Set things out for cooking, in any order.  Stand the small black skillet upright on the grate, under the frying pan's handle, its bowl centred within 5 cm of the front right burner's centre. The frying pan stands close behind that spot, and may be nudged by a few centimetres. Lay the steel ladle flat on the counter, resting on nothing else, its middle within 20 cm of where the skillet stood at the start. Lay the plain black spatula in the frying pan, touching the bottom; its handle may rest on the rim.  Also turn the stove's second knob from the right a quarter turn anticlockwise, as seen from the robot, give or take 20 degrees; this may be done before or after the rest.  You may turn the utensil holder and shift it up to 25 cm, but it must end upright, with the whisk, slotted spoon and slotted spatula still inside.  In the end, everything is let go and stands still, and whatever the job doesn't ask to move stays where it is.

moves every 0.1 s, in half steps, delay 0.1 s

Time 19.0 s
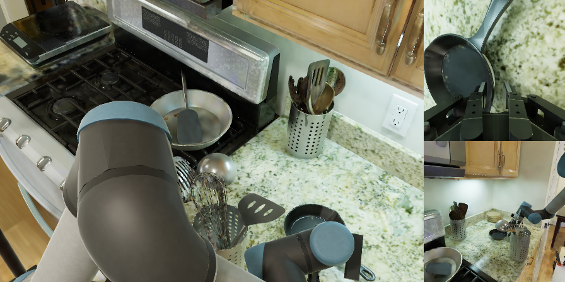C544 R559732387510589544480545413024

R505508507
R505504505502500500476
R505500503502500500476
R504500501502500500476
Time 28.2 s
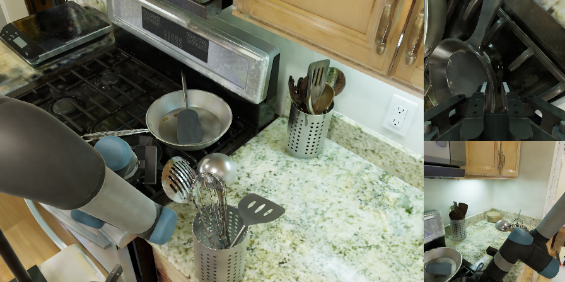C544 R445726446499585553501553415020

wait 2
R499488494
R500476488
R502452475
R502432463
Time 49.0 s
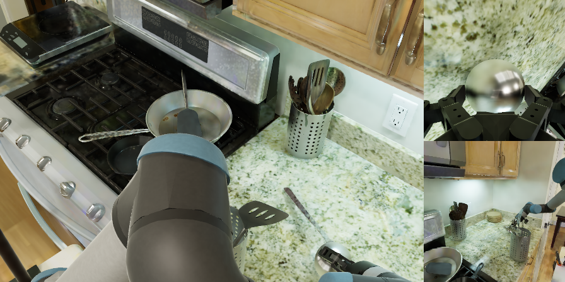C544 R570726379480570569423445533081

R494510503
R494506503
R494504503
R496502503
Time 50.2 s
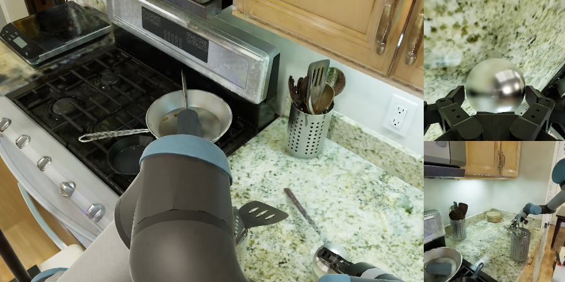C544 R569727379480569569423445533085

hold
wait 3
R503490491
R506482485
R513456464
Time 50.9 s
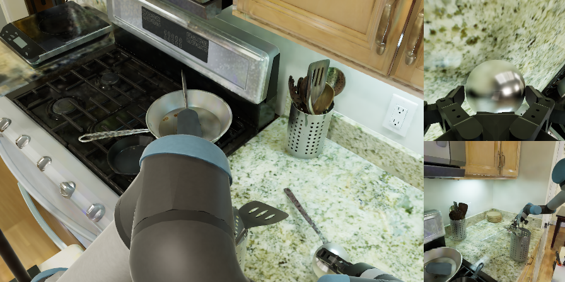C544 R569727379480569569423445533085

R519432442
R522412436
R524398434
R521400442
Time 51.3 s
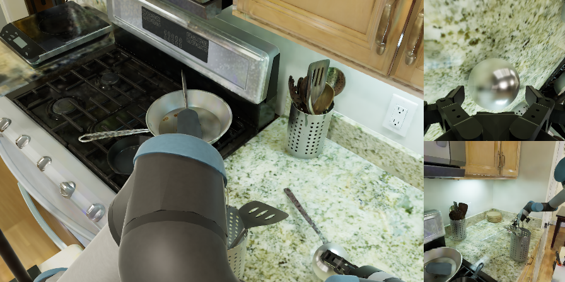C544 R571719372479569569423445532085

R519406453
R515420463
R512432472
R511448480
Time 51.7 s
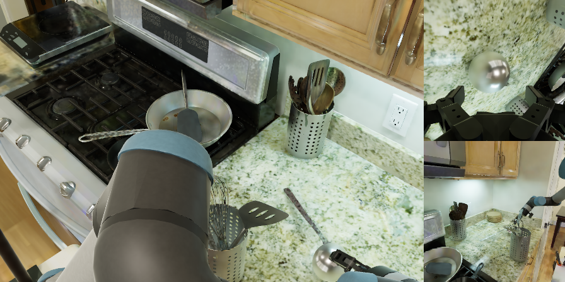C544 R572709368479569569423445532085

R510460484
R508472489
R507480493
R507486493
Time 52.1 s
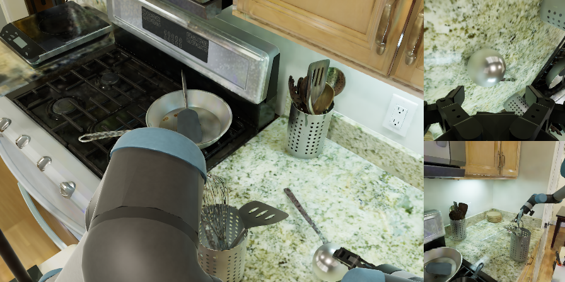C544 R572707367479569569423444532085

R505490495
R505492495
R504494497
R504496497
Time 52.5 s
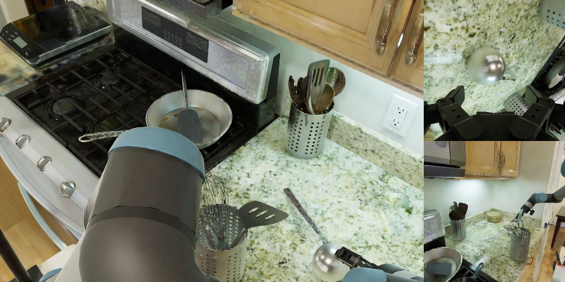C544 R573706366480569569423445533085

hold
hold
hold
hold
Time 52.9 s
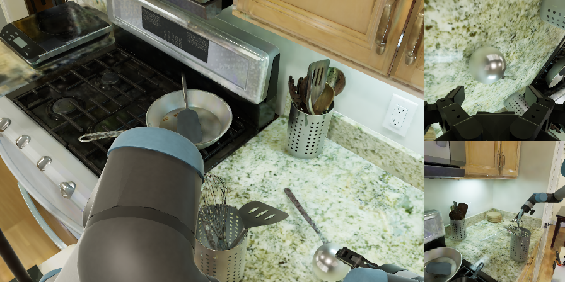C544 R573705366480569569423446533085

hold
hold
hold
hold
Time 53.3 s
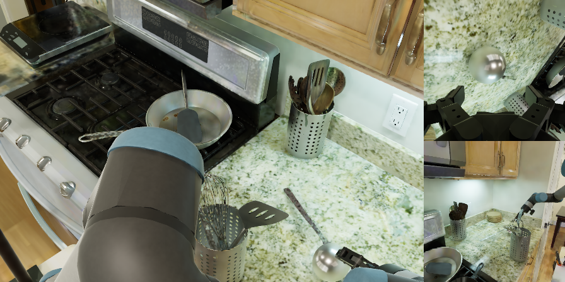C544 R573705366480569569423446533085

hold
hold
hold
hold
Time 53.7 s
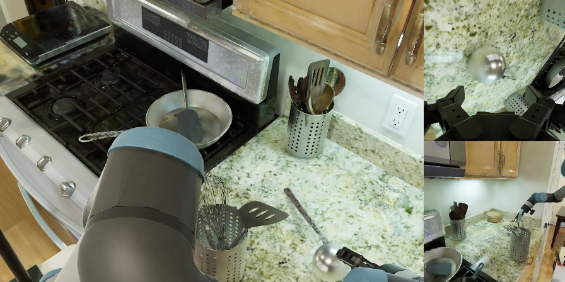C544 R573705366480569569423445533085

hold
hold
hold
hold
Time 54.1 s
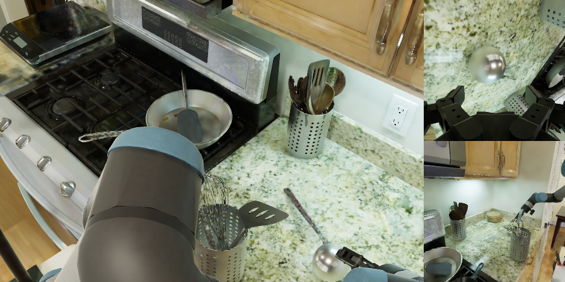C544 R573705366480569569423445533085

done
